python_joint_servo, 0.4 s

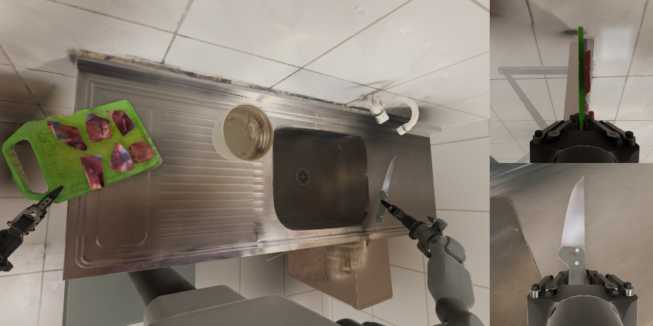R joints 32 -14 -93 45 80 -27 -39, 248 -907 161, 51 -19 -84, -42 -91 -5, 30. L joints 76 -16 26 -90 -133 -1 66, 301 278 135, 79 -61 0, 1 0 100, 7. Camera 286 223 903, 12 -49 -86, 0 -87 50
right.servo_j([0.563, -0.237, -1.616, 0.778, 1.398, -0.466, -0.683])
right.gripper.move(0.030)
left.servo_j([1.335, -0.272, 0.450, -1.564, -2.326, -0.012, 1.155])
left.gripper.move(0.007)

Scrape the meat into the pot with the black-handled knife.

right.servo_j([0.448, -0.490, -1.360, 1.208, 1.400, -0.596, -0.643])
right.gripper.move(0.000)
left.gripper.move(0.000)
